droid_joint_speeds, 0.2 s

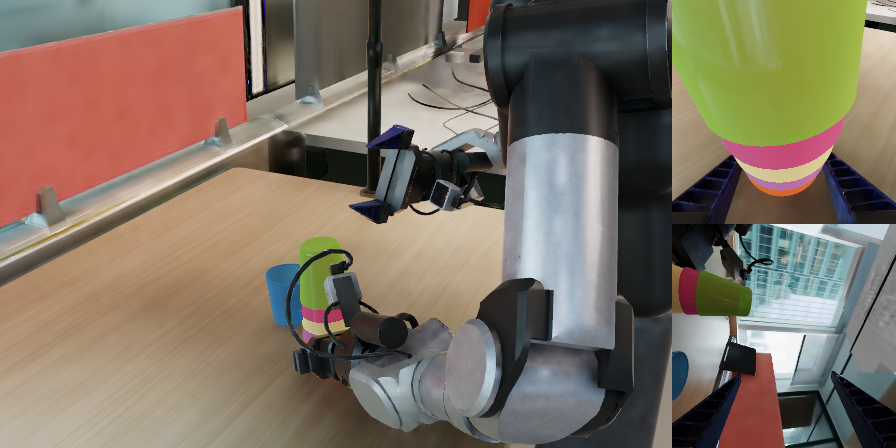R joints -17 -50 31 -68 13 -79 -135, 339 -147 233, 18 96 20, -21 -16 96, 98. L joints 1 33 -44 -98 38 0 110, 321 19 26, 65 -67 -35, -71 -71 3, 77. Camera -108 927 618, 39 -84 -37, -91 -42 0

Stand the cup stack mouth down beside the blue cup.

[0.00, 0.00, 0.00, 0.00, 0.00, 0.00, 0.00, 0.05, -0.06, -0.02, -0.09, 0.20, -0.03, -0.24, 0.02, 0.64]
